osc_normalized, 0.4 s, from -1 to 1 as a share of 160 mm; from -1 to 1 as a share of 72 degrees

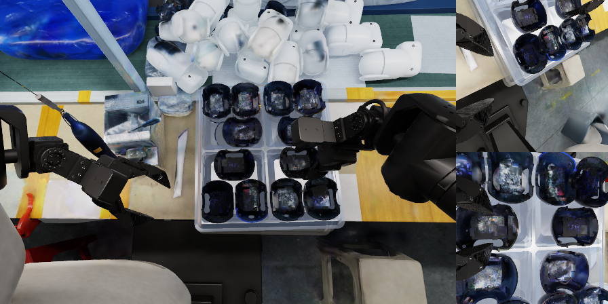R 311 -347 128, -1 34 -94, 100 4 0, 48. L 200 -20 186, -24 -52 -82, -91 42 0, 70. Camera 149 -200 789, 27 5 -96, 1 -100 -5

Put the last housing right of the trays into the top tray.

[0.017, -0.248, 0.388, 0.001, 0.002, -0.001, -0.11, 0.000, 0.000, 0.000, 0.000, 0.000, 0.000, -0.52]
